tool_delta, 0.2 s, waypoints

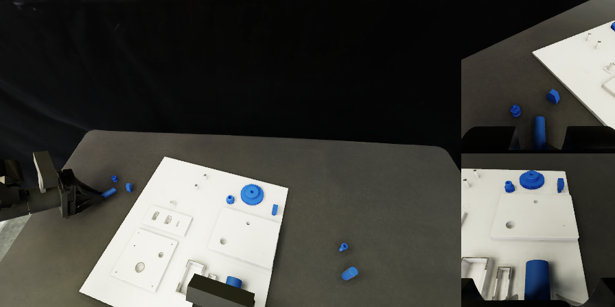R -22 541 51, 23 62 75, 96 -1 -29, 47. L -373 554 302, 68 48 55, 63 0 -78, 11. Camera 569, -2 78 63, 100 3 0

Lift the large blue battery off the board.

R501500500500500500455 L501500499500500501489
